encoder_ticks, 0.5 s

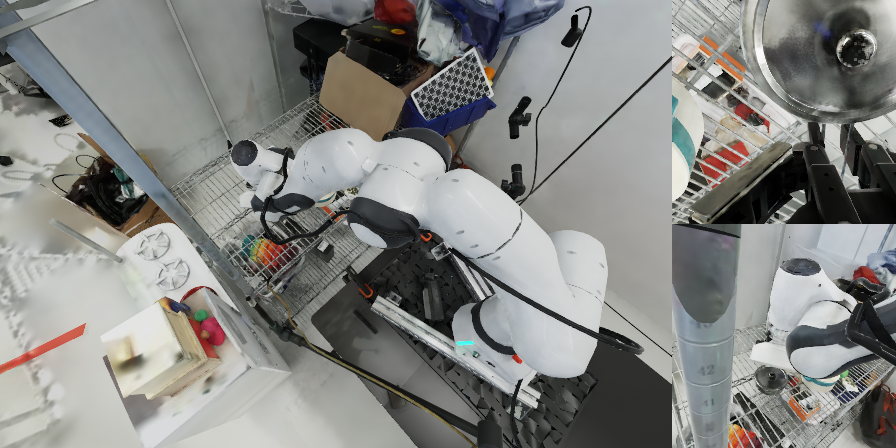R joints 21 60 -9 -79 -16 148 70, 754 150 50, 25 -21 -95, 64 77 0, 20. Camera 145 370 961, 35 -29 -89, -64 -76 0
2287,2729,1944,1150,1861,3734,2846,20

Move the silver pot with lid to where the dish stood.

2200,2693,2035,1050,1793,3863,2581,0
